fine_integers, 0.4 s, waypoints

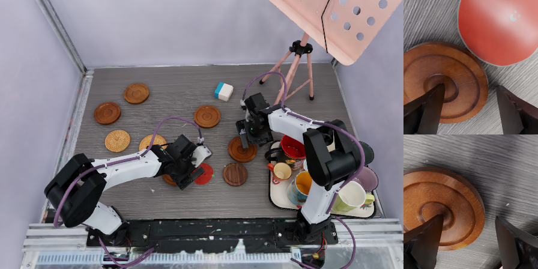R 320 -162 18, 27 13 -96, 26 -96 -6, 62. L 198 98 20, 26 -28 -92, -81 -58 -5, 62. Camera -172 10 951, 50 2 -86, -1 -100 -2
31991,-16157,1844,-29924,-3771,-4317,6207,19803,9848,2006,26242,-13654,5612,6247

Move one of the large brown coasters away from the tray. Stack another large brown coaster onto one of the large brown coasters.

31749,-16100,1919,-29996,-3723,-4221,2292,19654,10131,1963,26292,-13701,5430,2318
